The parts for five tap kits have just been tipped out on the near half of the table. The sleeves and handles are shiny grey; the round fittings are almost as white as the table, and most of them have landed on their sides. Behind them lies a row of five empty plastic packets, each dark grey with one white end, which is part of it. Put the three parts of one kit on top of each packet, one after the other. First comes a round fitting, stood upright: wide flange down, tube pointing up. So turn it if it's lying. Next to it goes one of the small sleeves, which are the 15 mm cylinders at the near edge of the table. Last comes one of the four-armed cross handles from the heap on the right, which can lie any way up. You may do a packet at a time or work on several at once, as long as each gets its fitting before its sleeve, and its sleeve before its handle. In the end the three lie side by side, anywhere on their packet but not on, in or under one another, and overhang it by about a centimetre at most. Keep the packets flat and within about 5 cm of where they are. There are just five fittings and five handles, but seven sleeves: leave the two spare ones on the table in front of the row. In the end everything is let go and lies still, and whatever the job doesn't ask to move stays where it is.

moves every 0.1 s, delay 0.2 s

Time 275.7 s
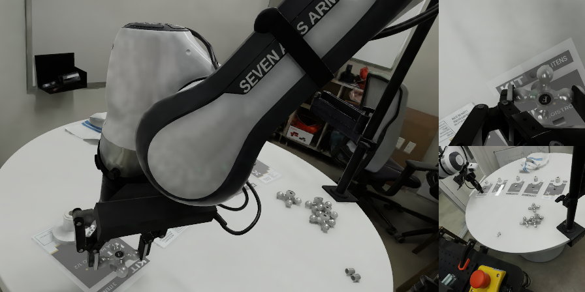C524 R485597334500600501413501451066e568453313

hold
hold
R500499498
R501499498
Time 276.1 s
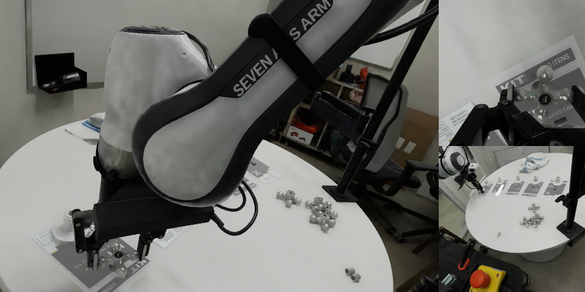C524 R484598334500600501413501451066e568455313

R501499498
R501499498
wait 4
R501499500500500500517
R501499500500500500517
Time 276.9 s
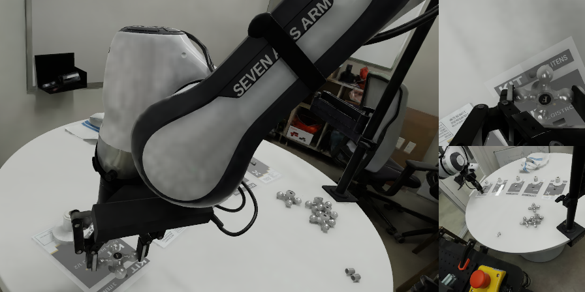C524 R484598334500600501413500451066e568455313

R501499500500500500517
R501499500500500500512
hold
hold
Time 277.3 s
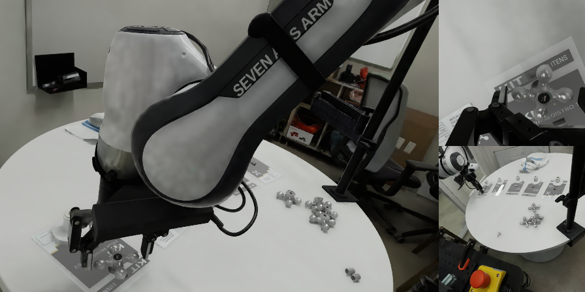C524 R484598334500600501413500451083e568454313

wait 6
R502485501
R502472501
R518462515500508501500
R534458527500515500500
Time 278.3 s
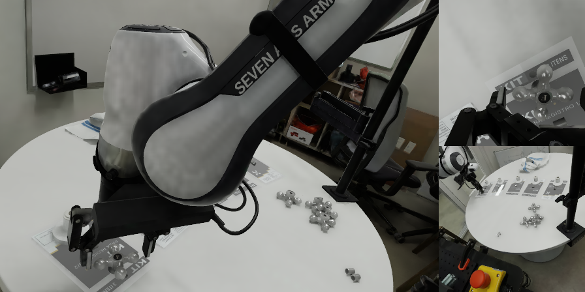C524 R484596334500600501413500451083e569452314

R553466541500523500500
R565476550500527500500
R569486554500530501460
R569492554501531502460
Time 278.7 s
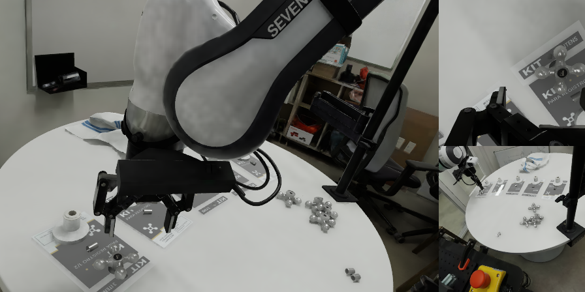C524 R495586344501600500405501469083e574442317

R566494554502531502460
R564494553502531502463
R562493553502531502473
R560492554502531503482
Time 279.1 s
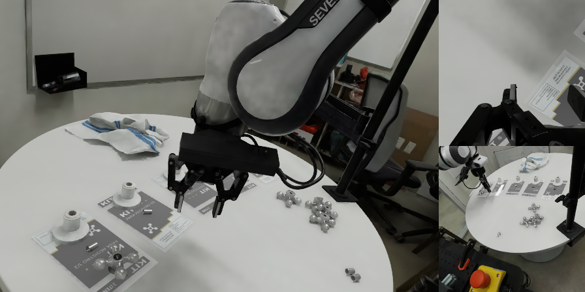C524 R516585361502600499400502500051e581434323

R559492556502531503492
R559492556502531503500
R559492557503531502500
R558492558503531502500
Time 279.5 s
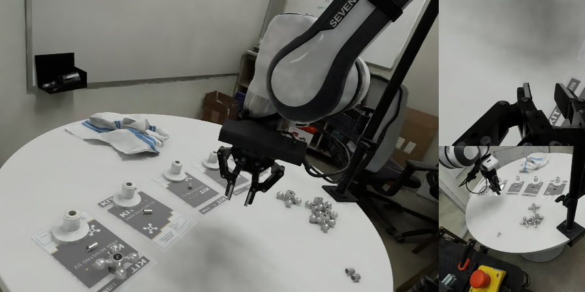C524 R535584378501600498405501532033e588430329

R557492558503531502500
R557493559503531502500
R557494560503531502500
R558495560503530501500
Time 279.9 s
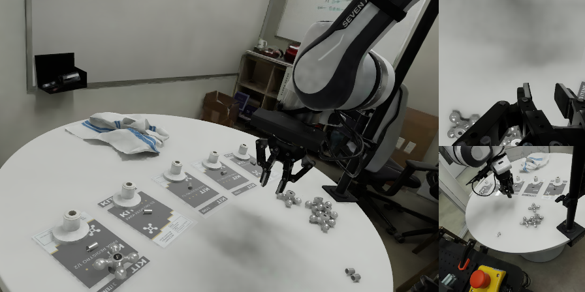C524 R555582394500600498421501561033e595428336

R545503550502525501500
R532510541502519501500
R512511528502511501500
R500511519502506500500
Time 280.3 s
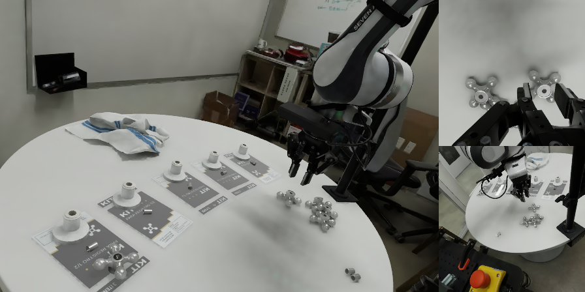C524 R572581408499600499440500580033e601428341

R493509515502502500500
R491507514
R491506514
R491506514
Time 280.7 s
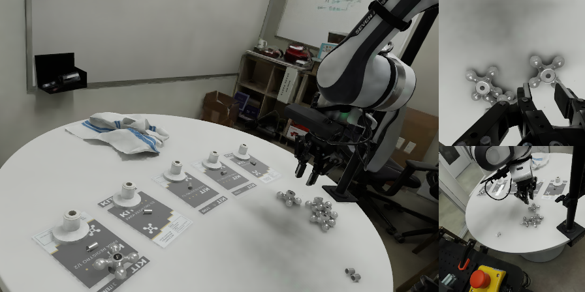C524 R574583409499600499444500583033e602429343

R493506512
R496505509
R500503506
R502501503
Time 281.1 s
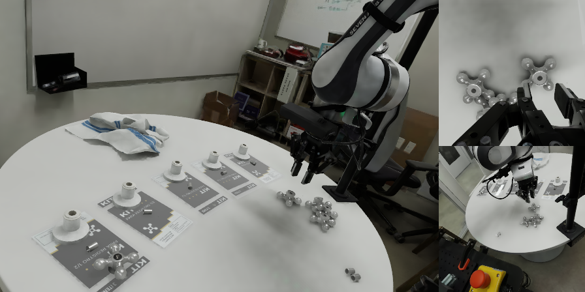C524 R572584412498600500444499583033e601431344

R503499501
R502498500
R501497499
R500498498
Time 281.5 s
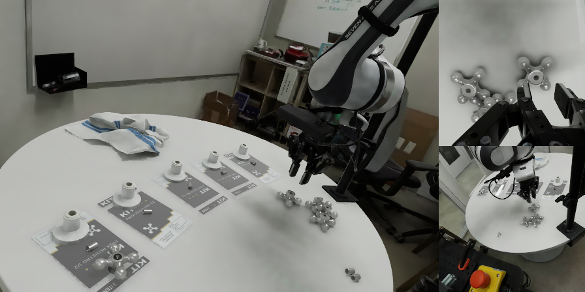C524 R572585413498600500444499583033e600432344

R500498498
R500498498
R501498499
R501498499
R501498499
R499507500
R498514501501501499500
R497516501
R497521501
R497523502
R497523504
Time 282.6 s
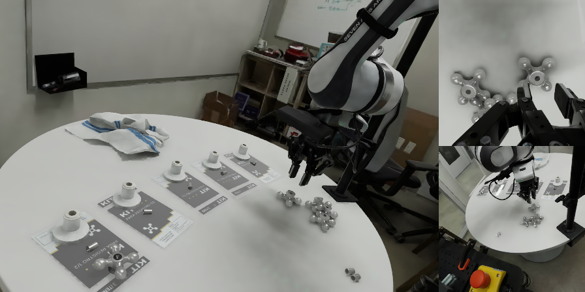C524 R572586412499600501444499583033e599433345

R497521505
R496519505
R496518504
R495516503
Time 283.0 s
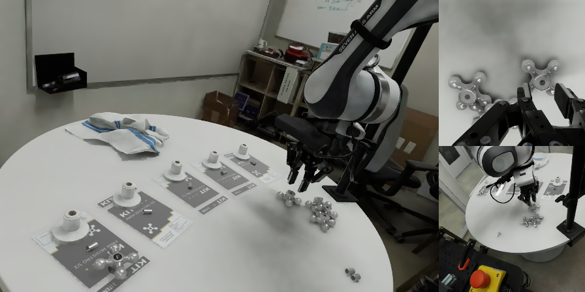C524 R573591412500600501445499583033e598436345

R495515502
R495513502
R495512502
R495511502
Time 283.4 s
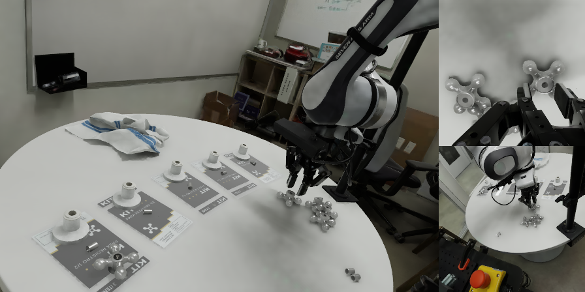C524 R573593412501600502445499583033e597438346

R495510503
R495509503
R495509503
R495508503
